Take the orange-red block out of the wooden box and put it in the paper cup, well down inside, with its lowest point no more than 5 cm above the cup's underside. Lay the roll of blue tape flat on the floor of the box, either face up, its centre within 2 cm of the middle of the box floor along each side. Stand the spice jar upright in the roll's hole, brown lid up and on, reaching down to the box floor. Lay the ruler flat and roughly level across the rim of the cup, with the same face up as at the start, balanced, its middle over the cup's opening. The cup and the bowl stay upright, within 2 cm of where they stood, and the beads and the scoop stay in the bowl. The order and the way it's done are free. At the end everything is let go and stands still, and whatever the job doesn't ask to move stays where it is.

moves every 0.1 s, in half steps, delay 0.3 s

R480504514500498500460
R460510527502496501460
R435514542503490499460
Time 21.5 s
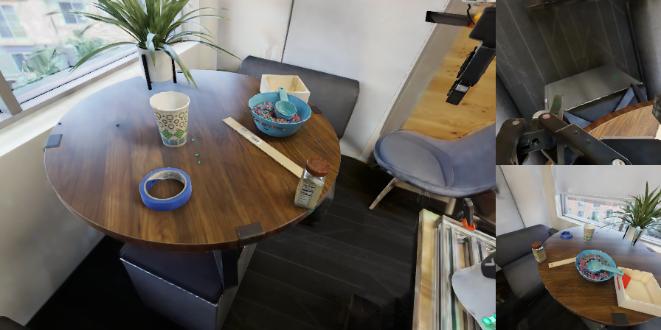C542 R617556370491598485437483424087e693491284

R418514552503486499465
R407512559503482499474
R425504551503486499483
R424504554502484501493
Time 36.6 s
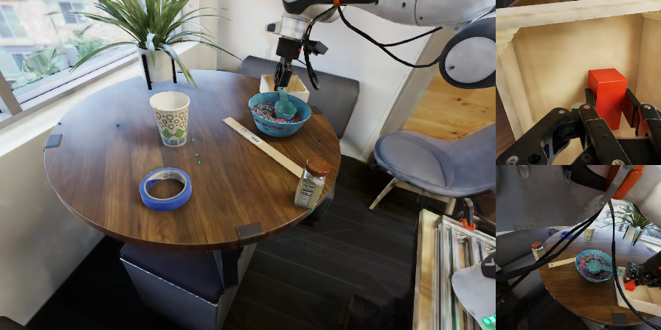C542 R537596443490596475505476403032e613523362

R492364488509510499490
R478358468508514497490
R453376439507518492490
R433398419508518490490
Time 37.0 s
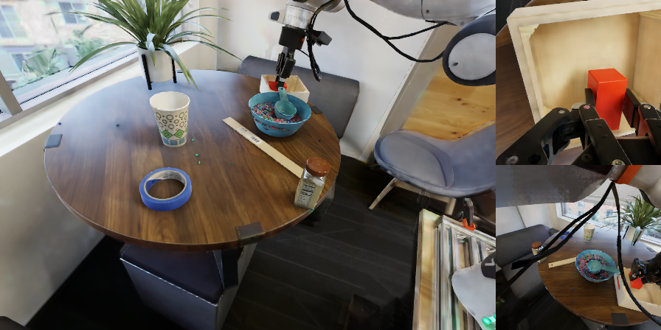C542 R537584447486597480504480402032e614520361

R427432417507516488490
R433454419507516488490
R442470429505516487490
R466482455504514489490
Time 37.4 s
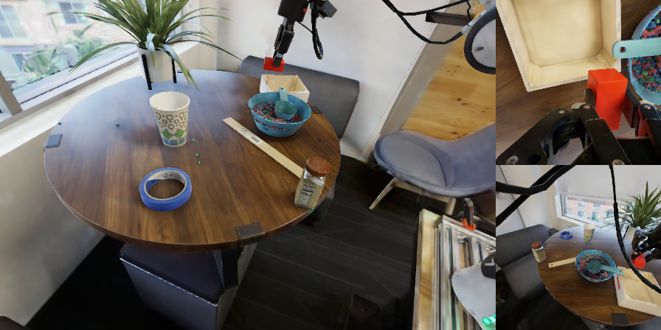C542 R526565435484598485497485401032e613514355

R466484459505514491490
R461484457507514492490
R447480448507516492490
R458484458507512492490
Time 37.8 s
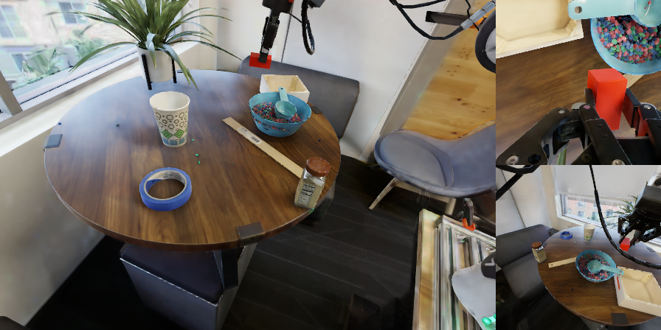C542 R518562427485598487492486401032e610512350

R452484456508512495490
R448484457510514495490
R439484451512516496490
R453486461510514495490
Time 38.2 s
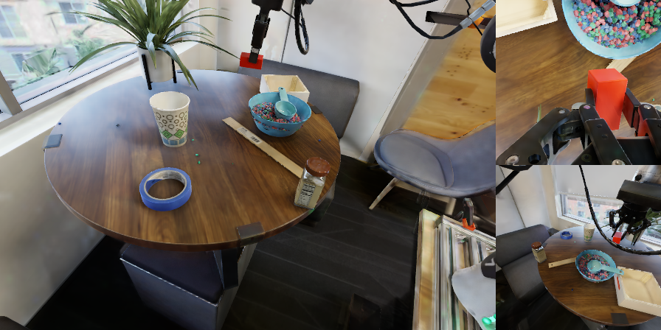C542 R510560418486598489488487402032e607512346

R450488457511514498490
R446488456511514498490
R440490449511516500490
R456492459510514497490
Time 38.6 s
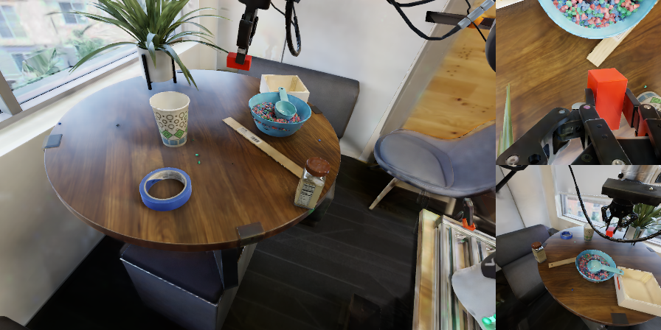C542 R502558411486599493484490402032e605511343

R452494458511514500490
R448496457511516500490
R438498449512516502490
R453500461509514499490
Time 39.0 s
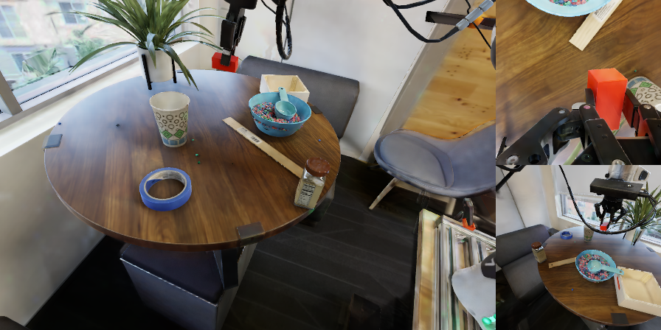C542 R494557404484599496479493402032e602511339

R450504457510514502490
R445506458510516502490
R435510452511516504490
R448510461510514502490
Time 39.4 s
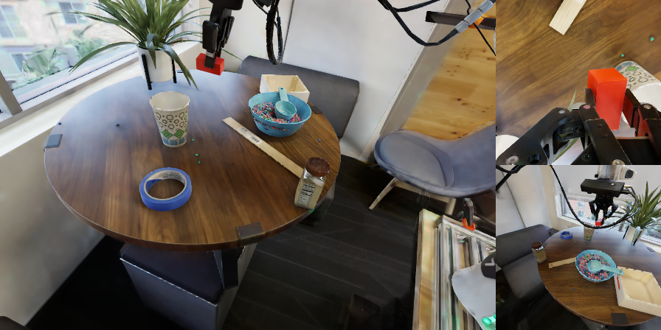C542 R486556396481598500475495403032e600511335

R448516463510514502490
R450520468510514502490
R451520471509512504490
R454520474509512504490
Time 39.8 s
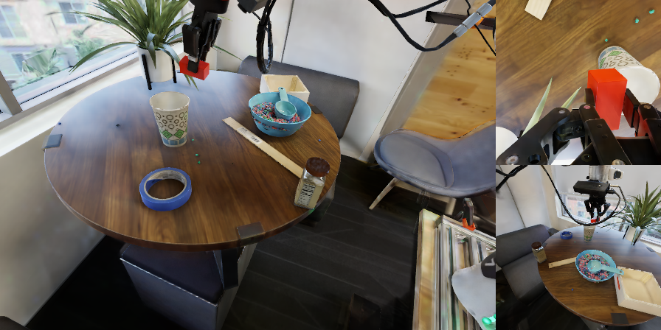C542 R478556388478598503471497405032e598512331

R461518479507510503490
R475512488506510500490
R479514492507508498490
R482516497507508498490
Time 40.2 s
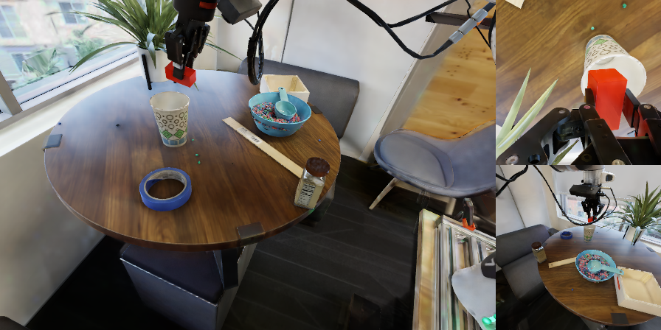C542 R472559383476597506467497405032e596513329

R480518497507506498490
R481520495505506498490
R479520494504506500490
R478520496504506500490
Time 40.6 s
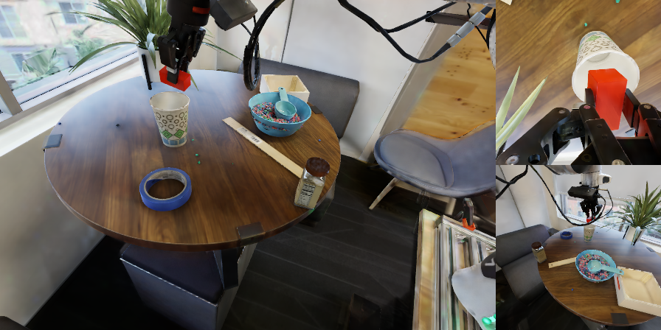C542 R470560381475597506466498406032e595514328

R480516497504506500490
R484512498504506500490
R485508499504506500490
R487506499504506500490
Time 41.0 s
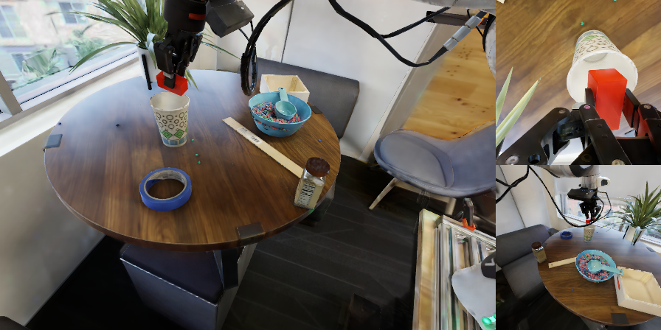C542 R468562380475597506466498406032e594514328

R489506500505506498490
R489506500505504498490
R489504500504504500490
R490502503
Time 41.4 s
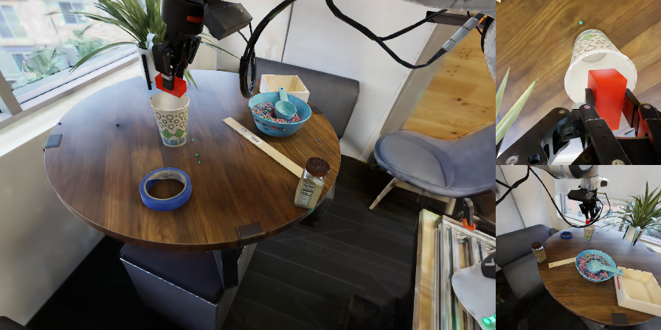C542 R468563379475597507465498406032e594515328

R494500504
R496498505
R499498504
hold
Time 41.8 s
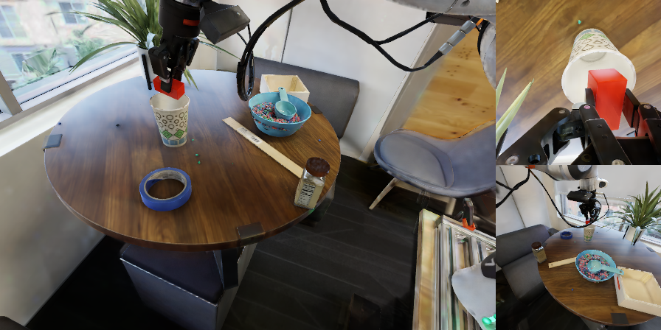C542 R467563379476597509463499407032e593516327

hold
hold
hold
R503510497499500497490
